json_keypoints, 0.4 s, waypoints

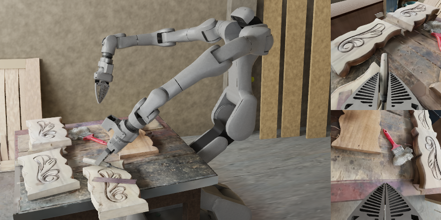R 638 -362 124, 29 34 -89, 95 0 31, 0. L 752 208 57, 48 -44 -76, -67 -74 0, 22. Camera 1000 1686 821, -32 -88 -34, -94 34 0
{"right": {"points": [602.5, -402.8, 231.1, 628.4, -362.1, 120.8, 647.4, -362.1, 127.0]}, "left": {"points": [694.9, 260.7, 148.4, 737.8, 192.8, 56.8, 766.2, 224.0, 56.7]}}

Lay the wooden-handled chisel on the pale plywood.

{"left": {"points": [696.3, 261.4, 208.5, 746.9, 202.0, 116.8, 760.3, 216.8, 116.8]}}
